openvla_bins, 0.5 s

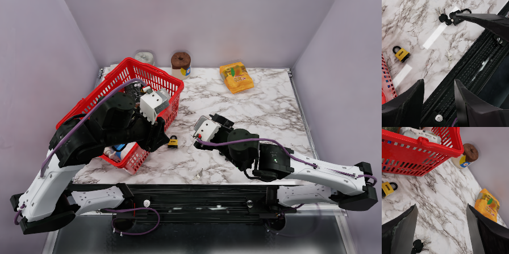R 49 -10 674, -61 -57 55, 56 -80 -20, 61. L -82 22 620, 68 -12 72, 64 58 -50, 37. Camera 932, 1 -49 -87

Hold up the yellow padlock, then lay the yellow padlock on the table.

118 135 181 98 128 161 157 128 128 129 127 128 128 90
